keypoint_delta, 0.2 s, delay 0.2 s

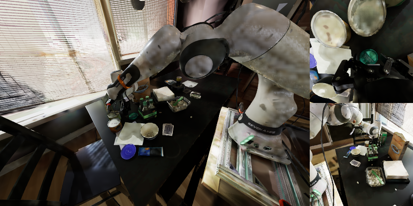R -233 504 541, 2 100 -3, -5 3 100, 88. Camera 541, -2 59 80, 100 4 0

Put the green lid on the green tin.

R495524501496503512495497503
